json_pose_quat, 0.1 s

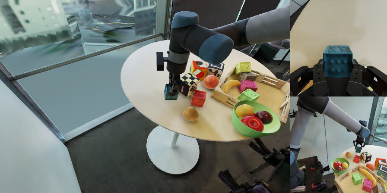R 648 107 78, 0 0 -100, 81 -59 0, 44. Camera 334 467 507, 57 -39 -72, -57 -82 0
{"arm": {"position": [0.648, 0.107, 0.078], "rotation": [0.002, -0.891, -0.455, -0.002], "gripper": 0.044}}

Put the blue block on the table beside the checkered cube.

{"arm": {"position": [0.649, 0.110, 0.049], "rotation": [0.000, -0.888, -0.459, -0.002], "gripper": 0.011}}
